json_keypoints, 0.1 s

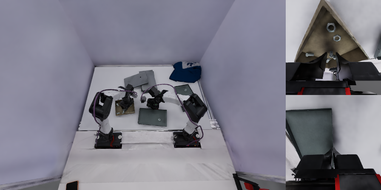R 233 -52 36, -1 39 -92, 99 -12 -6, 2. L 242 196 19, -1 1 -100, -60 -80 0, 34. Camera -167 40 969, 50 -1 -87, -1 -100 0
{"right": {"points": [233.5, -99.0, 146.3, 221.5, -51.0, 36.4, 243.5, -53.8, 35.0]}, "left": {"points": [243.3, 194.6, 139.2, 225.9, 173.9, 19.2, 258.3, 217.2, 19.3]}}

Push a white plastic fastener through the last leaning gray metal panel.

{"right": {"points": [233.9, -103.8, 192.9, 224.8, -53.6, 83.8, 244.6, -56.0, 82.9]}, "left": {"points": [243.3, 194.6, 139.2, 226.2, 174.2, 19.2, 258.1, 216.8, 19.3]}}
